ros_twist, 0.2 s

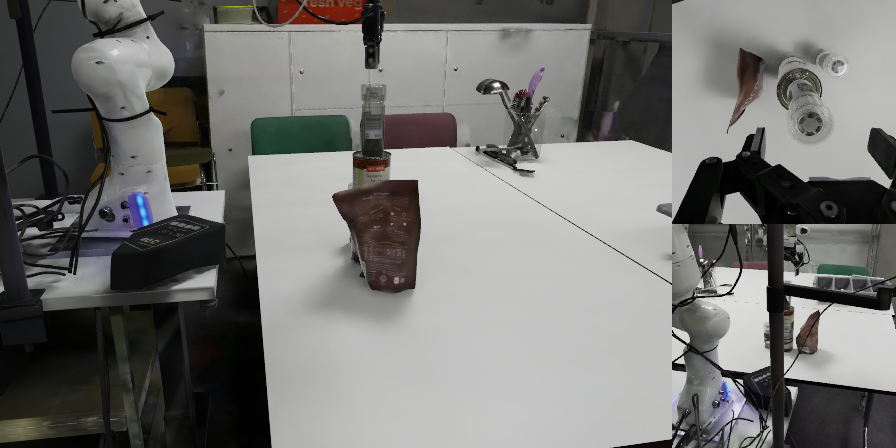R 463 -192 379, 1 1 -100, 25 97 1, 88. Camera 246 -1190 465, 14 92 -36, 99 -15 -1

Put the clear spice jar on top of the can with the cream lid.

twist: {linear: {x: -0.027, y: -0.006, z: 0.022}, angular: {x: 0.00, y: 0.00, z: 0.00}}
gripper: {position: 0.088}
